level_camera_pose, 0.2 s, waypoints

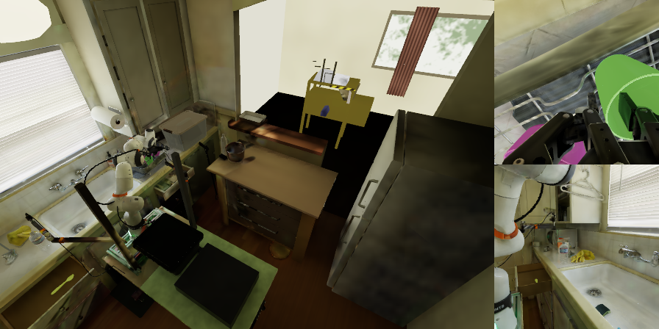R -967 1449 1829, -21 98 5, -75 -12 -65, 28. Camera 1755, 0 64 76, 100 0 0
R258862707479598505425488435028

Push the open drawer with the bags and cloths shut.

R261845704479598505425488435028
